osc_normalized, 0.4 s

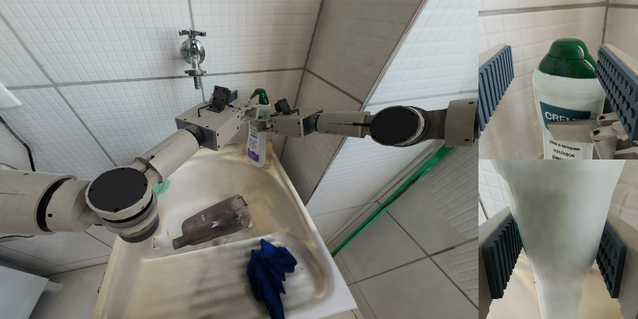R 809 -61 188, 74 54 -41, 59 -81 0, 35. L 755 -15 280, 89 -46 -4, -46 -89 -1, 49. Base. Camera 376 -2 445, 71 0 -70, 0 -100 0

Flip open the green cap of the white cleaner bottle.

[0.000, 0.000, 0.000, 0.000, 0.000, 0.000, 1.00, 0.084, -0.068, -0.004, 0.010, 0.001, -0.001, 1.00, 0.000, 0.000, 0.000]
